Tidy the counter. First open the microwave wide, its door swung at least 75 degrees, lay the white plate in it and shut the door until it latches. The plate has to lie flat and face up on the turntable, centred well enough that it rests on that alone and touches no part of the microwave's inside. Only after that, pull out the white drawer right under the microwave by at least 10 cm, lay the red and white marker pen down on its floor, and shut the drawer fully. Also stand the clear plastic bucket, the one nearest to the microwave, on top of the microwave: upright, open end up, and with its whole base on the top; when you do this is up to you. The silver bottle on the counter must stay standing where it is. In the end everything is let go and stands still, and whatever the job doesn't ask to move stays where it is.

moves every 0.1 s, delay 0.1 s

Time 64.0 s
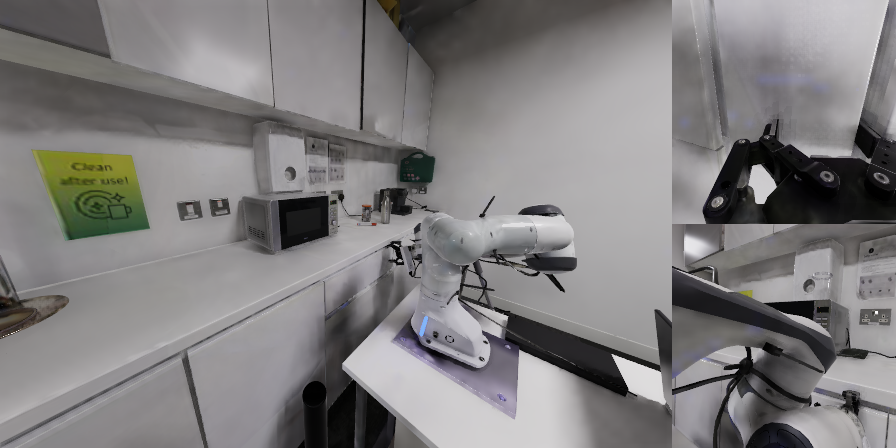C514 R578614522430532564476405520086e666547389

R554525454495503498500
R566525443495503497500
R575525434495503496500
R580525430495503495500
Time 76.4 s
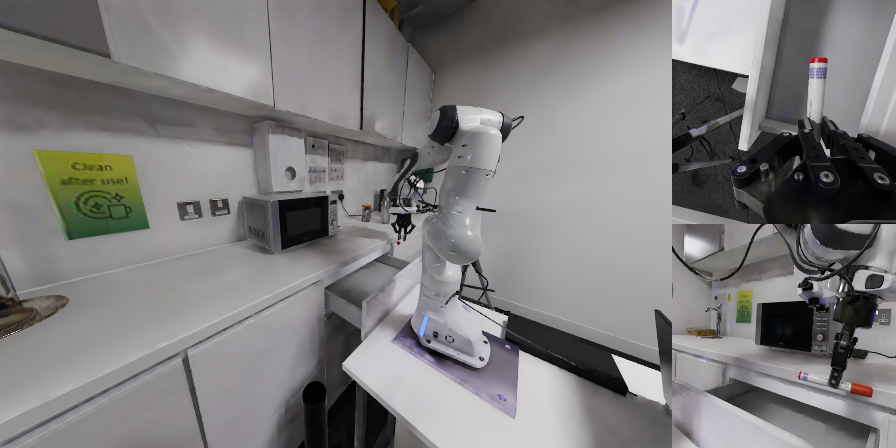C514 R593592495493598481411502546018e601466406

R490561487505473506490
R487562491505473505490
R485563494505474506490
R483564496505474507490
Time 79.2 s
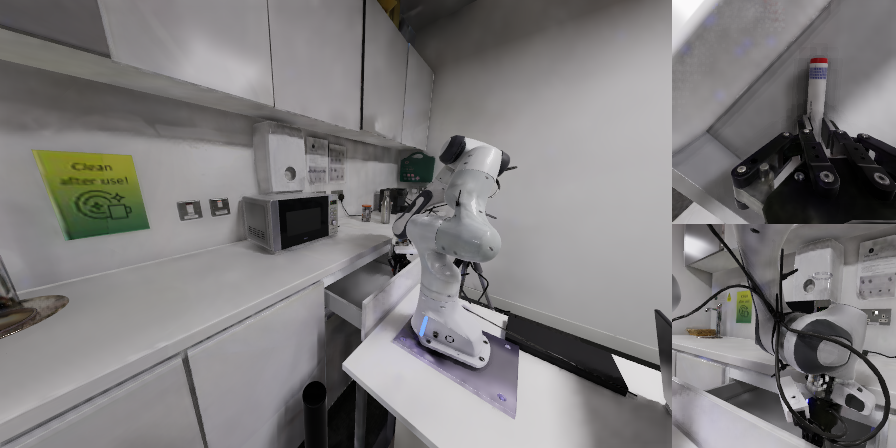C514 R587635490492599485400492497028e623484428

R500500500500500500506
R500500500
R500500500
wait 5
R502490502501496500500
R504480504501492501500
R508458508502484501500
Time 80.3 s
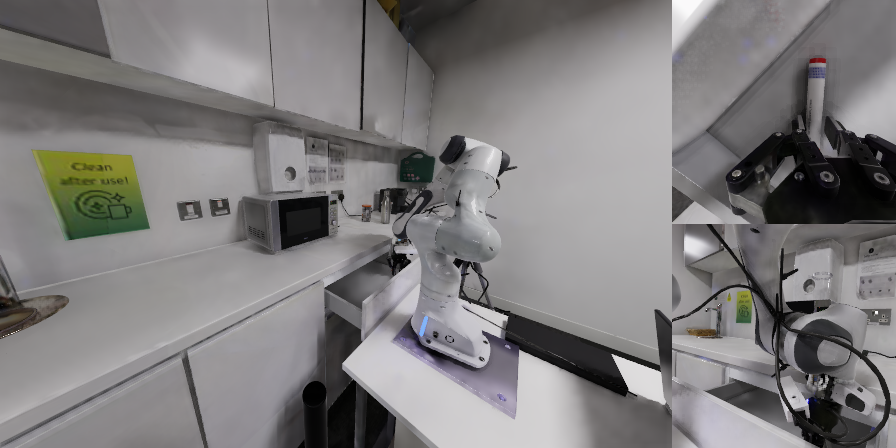C514 R587634491492599486400491495031e623483426

R514439509503478501500
R523425508503474499500
R529419504503471497500
R538427493503472495500e472463440
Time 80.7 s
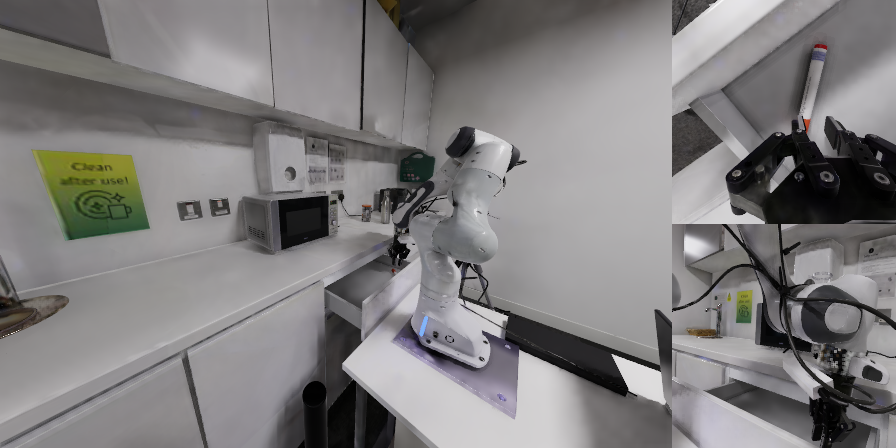C514 R590615498491599490404489474031e623477416

R545437485503473493500e477470439
R556454472504477493500
R563469461506480495500
R566482454506484499500
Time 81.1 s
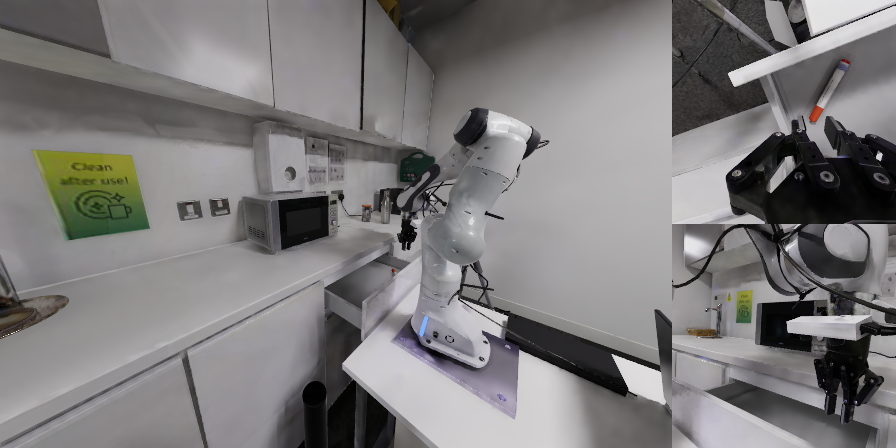C514 R606597497501600497412499453031e620471398

R564489451507486504500
R549496458506488509500
R536501464505489512500
R517516475502490511500
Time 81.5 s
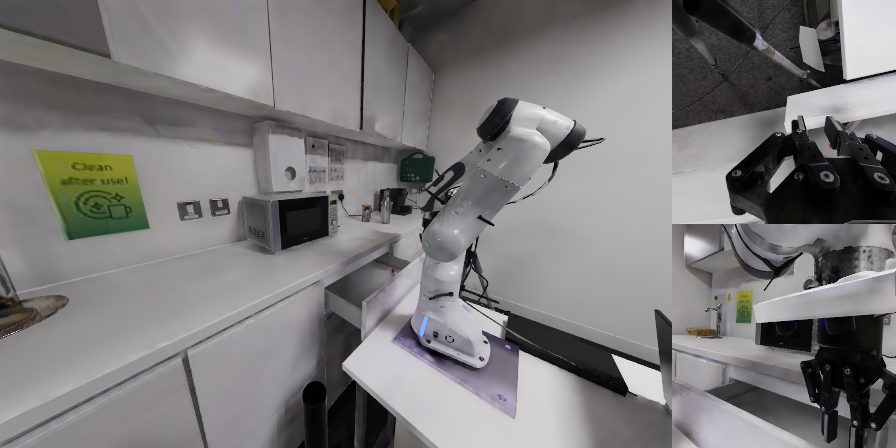C514 R628594486500600504416502445031e626473381

R505530483500491509500
R492544491499493506500
R485552498499494504500
R480545504499495502500
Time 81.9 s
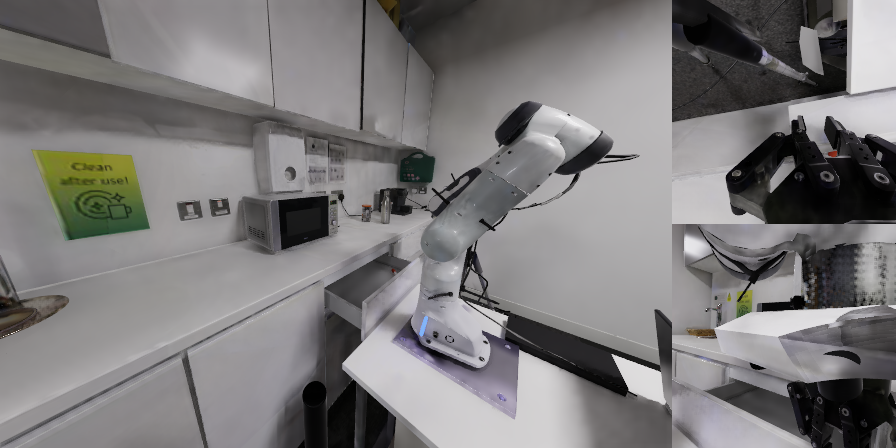C514 R630604483491599506419496442031e633478378

R480535507498496500500
R483520509498497498500
R486510510498498497500
R487504513499500498500
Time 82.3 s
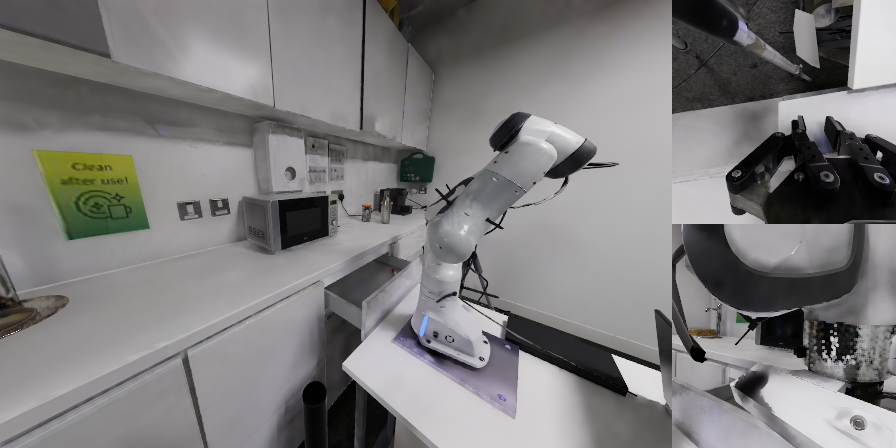C514 R623612486488599505421494439031e636480387

R485501514500501500500
R472500523502503506500
R460500531505505511500
R449499537506506516500
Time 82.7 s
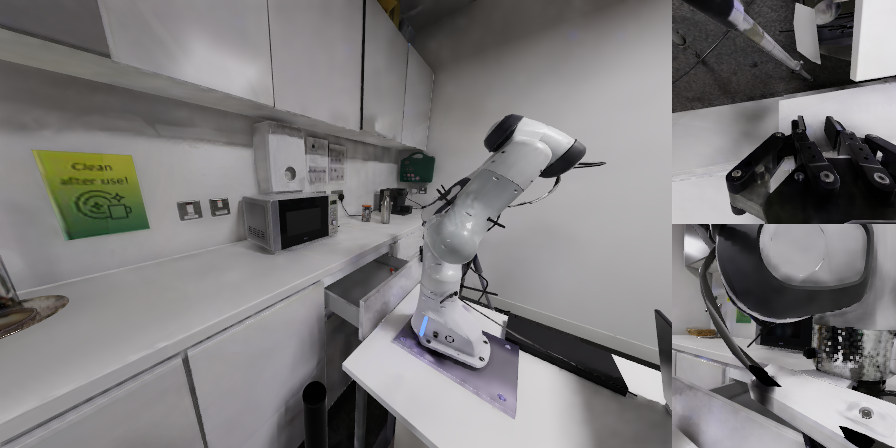C514 R620613490488599505420494441031e637480392

R441499542507507520500
R437498544508507523500
R435498544508507524500
R436497543507506524500
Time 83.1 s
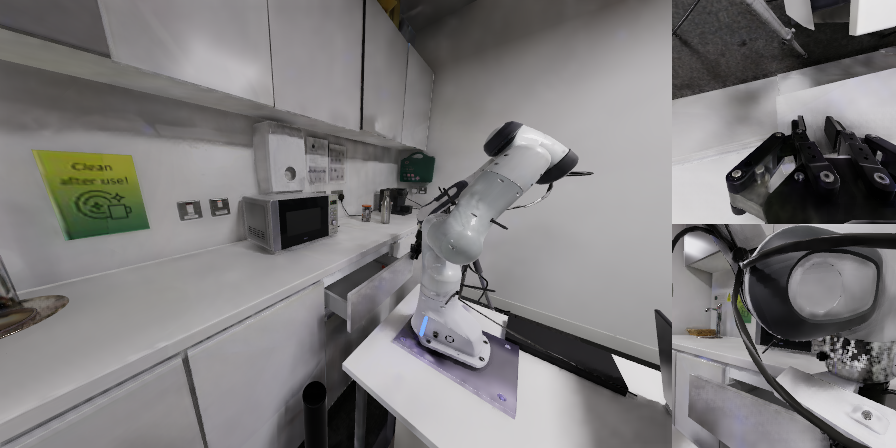C514 R608613501475596513417486445031e642486397

R437497541506505523500
R444497536504504519500
R451498531503503515500
R459498525502502511500
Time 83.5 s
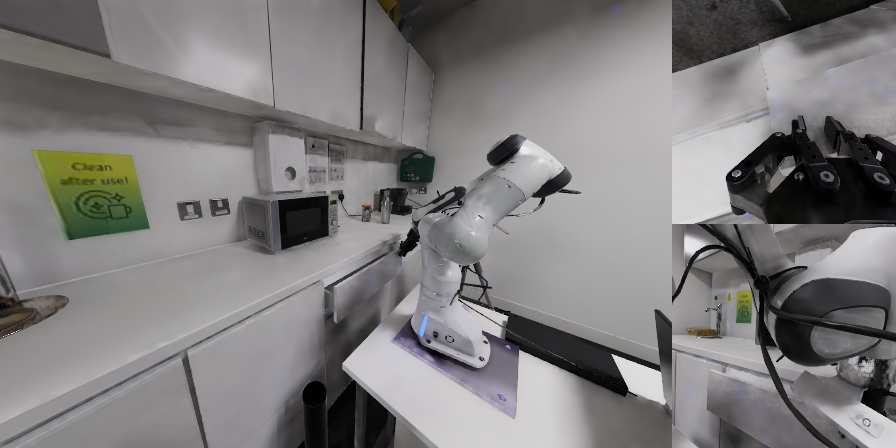C514 R595613511461590520418476448031e647493403

R466498521502501508500
R474498515501501506500
R480498512500500505500
R484498509500500504500
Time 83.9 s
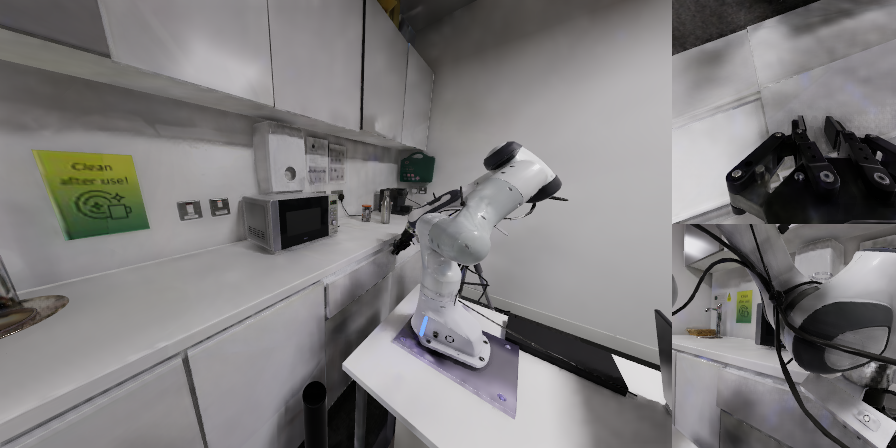C514 R588613516457588521419473449031e649497408

R485498508500500503500
R486498508
R485498508
R484498509
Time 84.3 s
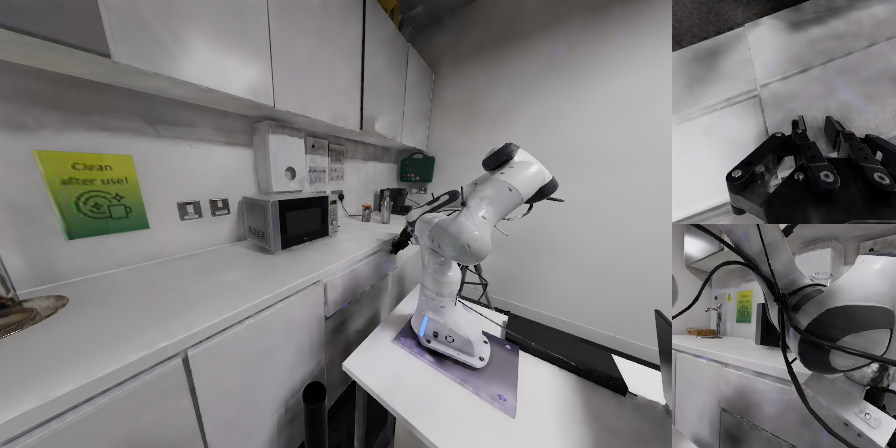C514 R587613517457588521419472449031e649498409

R484498509
R484498509
R484498509
R486498507
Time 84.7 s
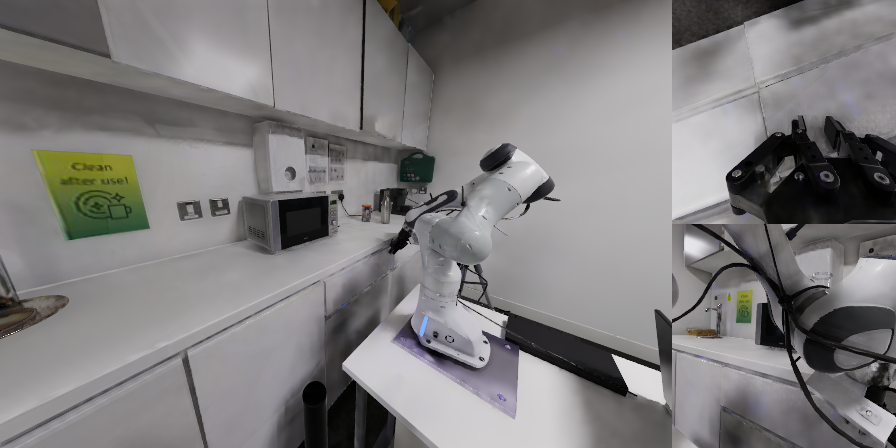C514 R585613519457588521419472449031e648498411

R488498506
R489498504
R489498504
R489498504
R489498504
